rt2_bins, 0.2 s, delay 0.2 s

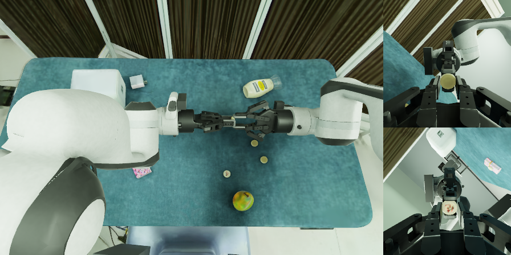R 500 -118 207, -8 100 0, -71 -6 -70, 24. L 497 -84 206, 9 -100 0, -70 -6 71, 24. Camera 204 10 854, 37 3 -93, 9 -100 1

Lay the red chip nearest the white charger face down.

0 127 127 128 128 128 128 121 128 129 129 128 128 128 254
